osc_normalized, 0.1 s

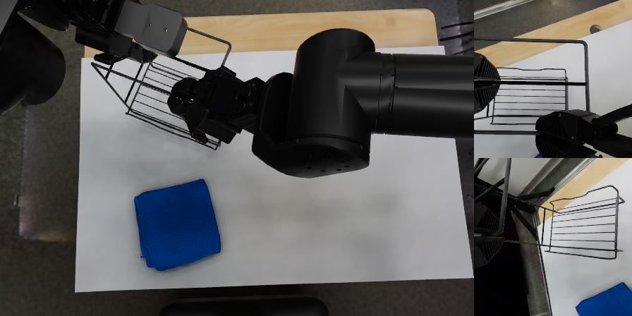R 442 84 303, 38 52 -76, -89 42 -16, 5. L 522 131 302, 12 -24 -96, -89 40 -21, 3. Camera 204 6 990, 20 -1 -98, -4 -100 0

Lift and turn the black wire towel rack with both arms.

[-0.022, -0.018, 0.001, -0.003, -0.001, -0.099, 1.00, -0.006, -0.050, -0.002, 0.000, 0.001, -0.100, 1.00]
